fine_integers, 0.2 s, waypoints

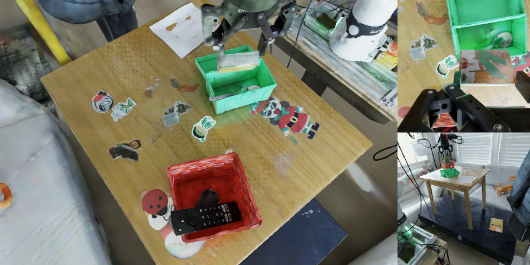R 619 15 173, 0 0 -100, -88 48 0, 70. Camera 893 242 548, -28 -35 -89, -78 62 0
61924,1502,17257,15939,-27010,13,7003

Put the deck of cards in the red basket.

61922,1357,17292,15964,-26997,50,3023
